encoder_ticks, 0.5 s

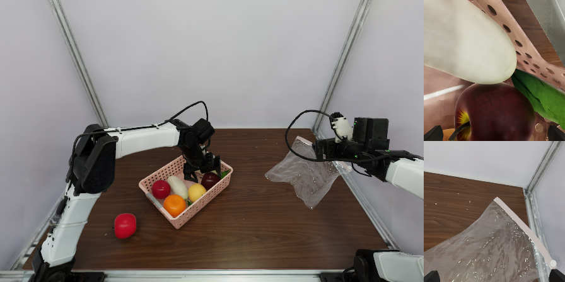R joints 1 62 44 -11 2 -9, 362 -401 207, 87 -2 -49, 6 -99 15, 95. L joints -45 129 110 -54 13 -48, 337 16 66, 4 -36 -93, 2 -93 36, 94. Camera -173 1 651, 78 0 -63, 0 -100 0
2060,2758,2546,1927,2066,1945,95,1537,3517,3301,1438,2196,1506,94

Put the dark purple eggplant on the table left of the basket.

2060,2758,2546,1927,2066,1945,95,1522,3538,3272,1491,2179,1498,95
